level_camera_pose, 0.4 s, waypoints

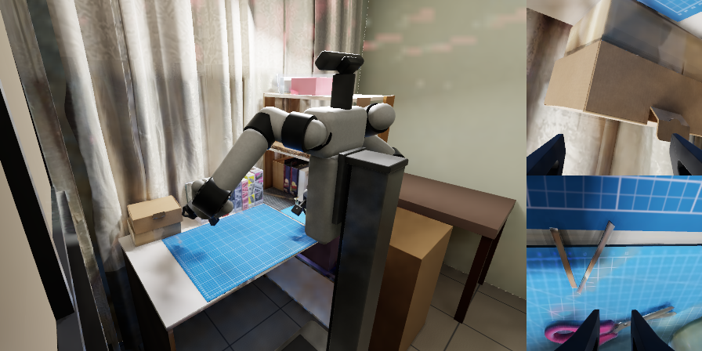R 224 618 1134, 7 96 28, -70 -16 70, 18. L -321 519 987, -70 57 44, -39 21 -90, 61. Camera 679, 0 34 94, 100 0 0
R556654534507596528430484570018 L420630497430557544461521410061

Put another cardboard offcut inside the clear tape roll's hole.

R556656523512597522413499550019
